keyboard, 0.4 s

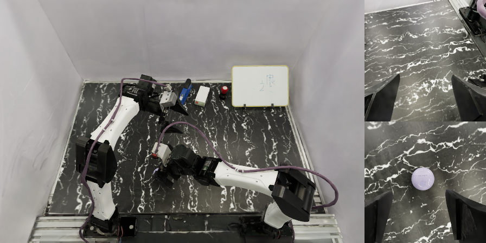R -71 857 317, -76 59 28, 34 -1 94, 79. L 7 726 460, 95 22 -23, -24 1 -97, 79. Camera 975, 0 84 54, 100 0 0

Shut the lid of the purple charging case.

R> f1
